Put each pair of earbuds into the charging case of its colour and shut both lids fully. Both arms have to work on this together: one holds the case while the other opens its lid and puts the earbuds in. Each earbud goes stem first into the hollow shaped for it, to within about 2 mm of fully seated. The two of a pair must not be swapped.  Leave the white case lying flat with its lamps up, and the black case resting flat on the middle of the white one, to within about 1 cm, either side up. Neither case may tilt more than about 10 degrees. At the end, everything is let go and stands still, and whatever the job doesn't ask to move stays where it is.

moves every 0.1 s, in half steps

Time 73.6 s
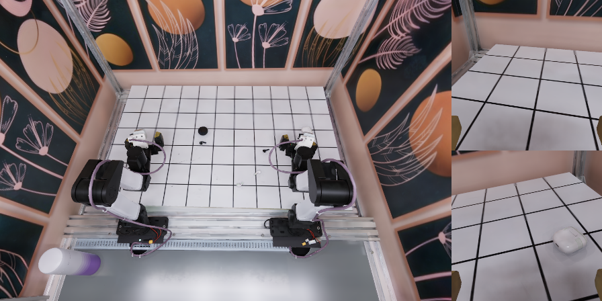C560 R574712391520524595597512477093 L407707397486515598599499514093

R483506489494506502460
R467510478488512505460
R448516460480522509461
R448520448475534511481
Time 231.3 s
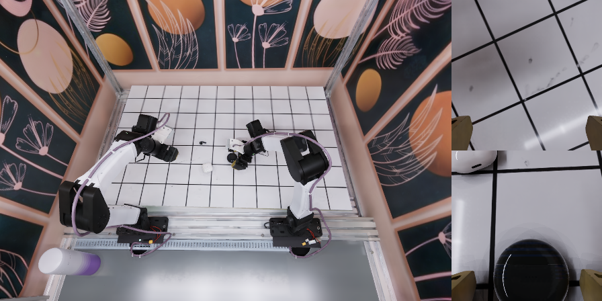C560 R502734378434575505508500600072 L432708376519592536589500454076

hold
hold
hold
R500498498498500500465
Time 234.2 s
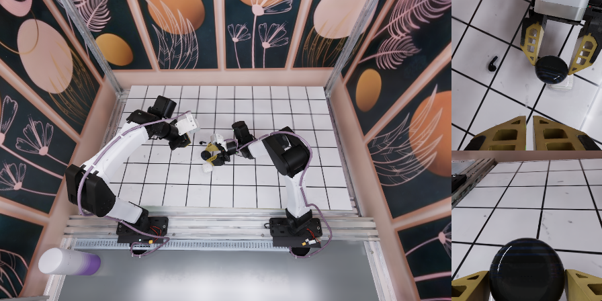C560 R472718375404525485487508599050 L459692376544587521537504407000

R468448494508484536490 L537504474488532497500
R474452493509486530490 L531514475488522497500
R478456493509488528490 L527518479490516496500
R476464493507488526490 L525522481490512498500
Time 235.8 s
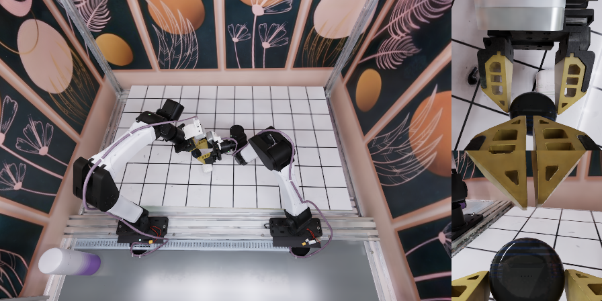C560 R463710373403501476476502597050 L464697374546588513527500404000

L506502494
L502500496
hold
hold
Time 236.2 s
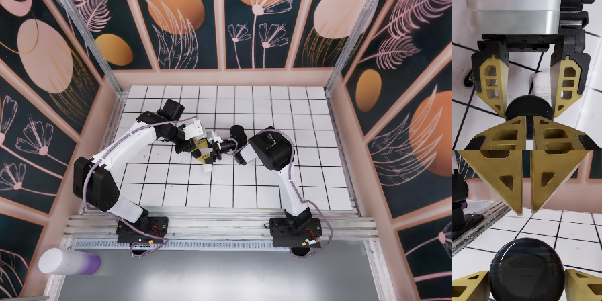C560 R463709373403501476476501597050 L465697373547587511526499403000

hold
L506516502
L514532501
L508536502
L500530504
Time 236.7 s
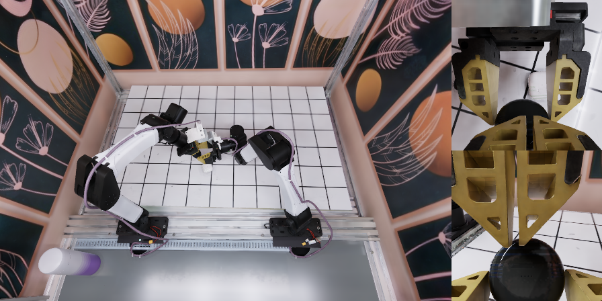C560 R463709373403501476476501597050 L466702372547588509524497403000

L490518508
L486510509504496498500
L486504509504496498500
L480502507
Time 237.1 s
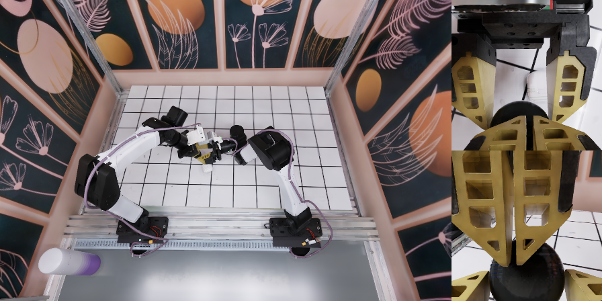C560 R463710373403501475476502597050 L466705371548587509523497403000

L474500505
R500496500 L470498501502494502500
R500494500 L468494500502494502500
R500494500 L466492498502494504500
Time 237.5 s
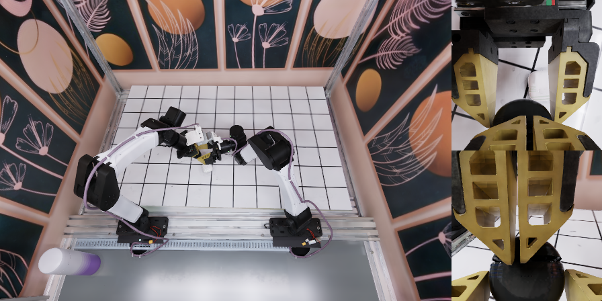C560 R463710373403501475475503597050 L465706372549587509523497403000

R500494500 L462492496502494504500
R500494500 L460492496502494504500
R500494502 L460484494500494506500
R500494500 L462478494500496506500
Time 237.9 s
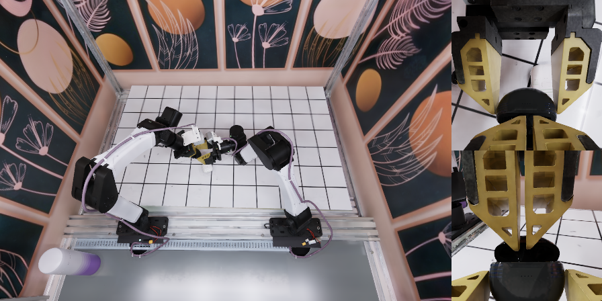C560 R463710373403501475475503597050 L462706372549587510524497403000

R500494500 L468462492500496504500
R500494500 L470446493
R500496500 L476446499504496502500
R500496500 L482450503506496500500
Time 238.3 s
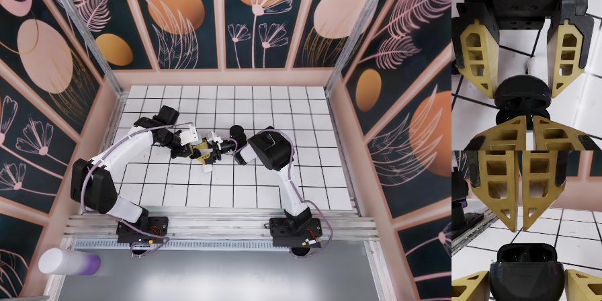C560 R463710373403501475475502597050 L460703370548587508524496403000

R500496500 L484462501506496500500
L486468501504496500500
L486468503506496500500
L486468505506496500500
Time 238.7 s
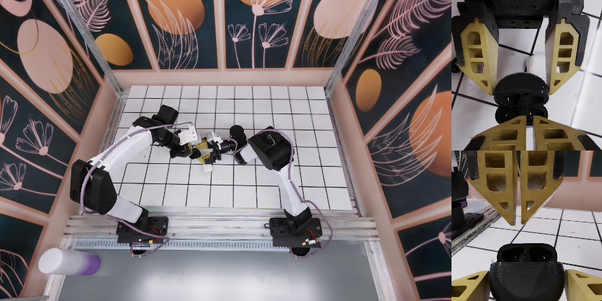C560 R463710373403501475475502597050 L459702370547588508524496403000

L490470504506496500500
L494480504
L496494502
L496504500
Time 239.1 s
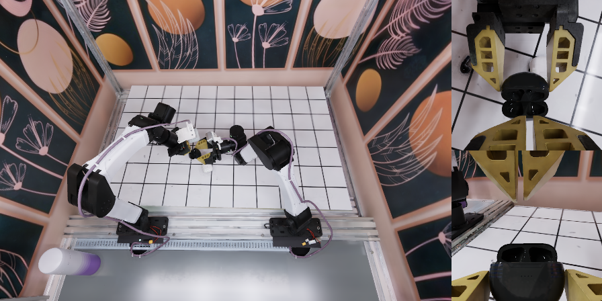C560 R463710373403501475475502597050 L458698370548587511525498403000

L496504502
L498504504
L498504504
L498504502
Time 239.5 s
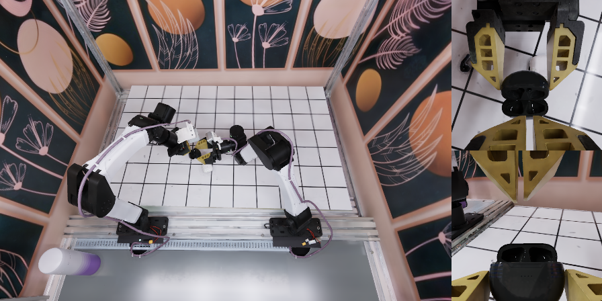C560 R463710373403501475475502597050 L458699370548587511525498403000

L498504502
hold
hold
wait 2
R530502495500506492490
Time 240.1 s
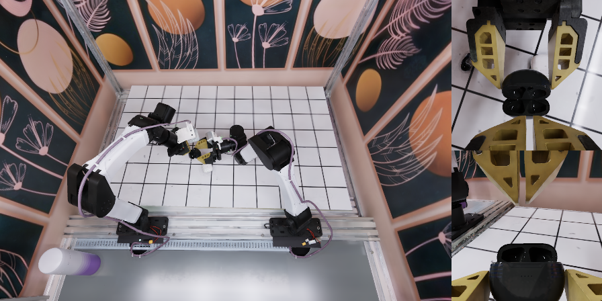C560 R463710373403501475475501597050 L458699370547587511525498403000

R560504489501512484490
R583504486503516478490
R564510499501514482490
R566526501499514476490
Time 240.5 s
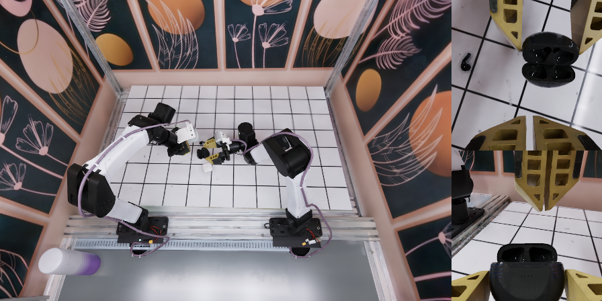C560 R473705370402507482481496598050 L458699370547587511525498403000

R572544493493514470490
R589544482490518466490
R569536487491514474490
R542536492491508482490 L503518516500504496535
